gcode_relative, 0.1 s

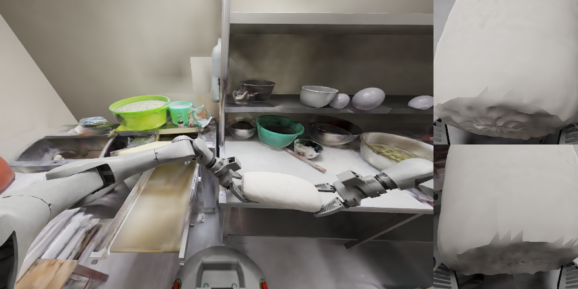R 375 -425 51, 13 65 -75, 97 -22 -2, 119. L 440 -111 53, -2 -66 -75, -100 5 -1, 120. Base. Camera 56 26 613, 81 0 -59, 0 -100 1

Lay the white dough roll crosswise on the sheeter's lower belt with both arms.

T1 G91 G1 X-0.8 Y2.6 Z0.5 A-0.1 B0.2 C0.7 S115.9
T2 G91 G1 X-3.9 Y3.6 Z-0.6 A0.0 B0.3 C0.5 S118.9
M100 (base) -3.3 0.2 0.3
